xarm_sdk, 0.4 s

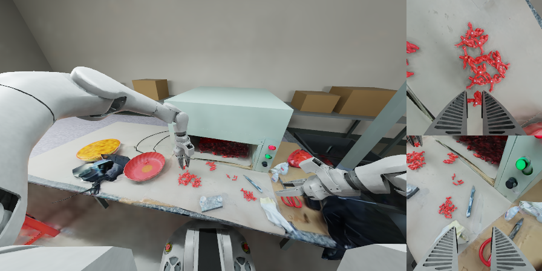R 225 -359 98, 46 33 -82, 58 -82 0, 72. L 422 143 50, -1 0 -100, -65 76 1, 30. Base. Camera -119 25 594, 87 0 -50, 0 -100 0
right.set_servo_cartesian([225.4, -359.1, 98.0, -179.9, -34.4, 35.3])
right.set_gripper_position(510)
left.set_servo_cartesian([422.0, 143.2, 49.8, 179.6, -0.4, -139.7])
left.set_gripper_position(214)
base.move(0.0, 0.0, 0.0)

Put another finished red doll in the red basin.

right.set_servo_cartesian([225.4, -359.1, 97.9, -179.8, -34.4, 35.3])
right.set_gripper_position(507)
left.set_servo_cartesian([423.0, 144.9, 76.4, 179.6, -0.2, -139.3])
left.set_gripper_position(172)
base.move(-0.1, 0.1, 0.0)
